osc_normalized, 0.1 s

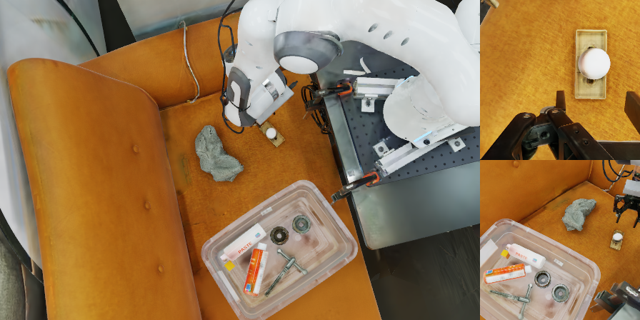R 328 -162 81, -22 29 -93, 88 47 -6, 58. Camera 516 240 1499, -5 -20 -98, -97 24 0

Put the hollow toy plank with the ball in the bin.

[-0.009, 0.011, -0.036, 0.000, 0.000, 0.000, -0.36]
